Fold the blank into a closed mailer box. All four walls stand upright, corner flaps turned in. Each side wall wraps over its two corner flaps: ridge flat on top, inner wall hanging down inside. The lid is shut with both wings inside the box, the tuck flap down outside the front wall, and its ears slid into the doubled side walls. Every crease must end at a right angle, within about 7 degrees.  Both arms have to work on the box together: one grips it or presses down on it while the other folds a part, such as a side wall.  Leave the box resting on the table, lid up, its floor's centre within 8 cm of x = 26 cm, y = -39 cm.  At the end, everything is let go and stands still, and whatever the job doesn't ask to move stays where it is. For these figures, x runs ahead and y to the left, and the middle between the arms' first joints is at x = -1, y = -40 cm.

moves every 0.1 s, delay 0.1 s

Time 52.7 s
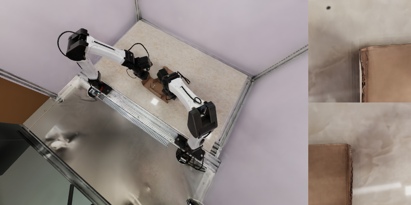C573 R530687319527596508577483439046 L482697358531595508577480439001

R500515504504499503500
R500511503503499503500
R500509504503499503500
R500507505504499503500
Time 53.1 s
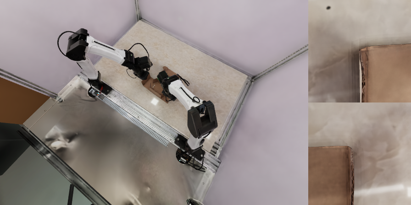C573 R530692319527596509577484439043 L482697358531595508577480439001

R500509503503498503500
R501509502503498503500
R500508503503498503500
R500507504503498503500
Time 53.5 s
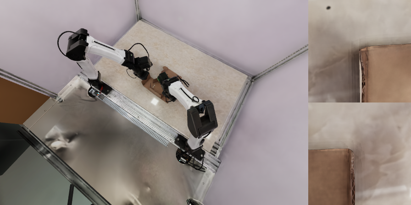C573 R531695319526596510577485438043 L482697358531595508577480439001

R500503504503498503500
R500501504503498502500
R500500503502498502477
R499499503502498502477
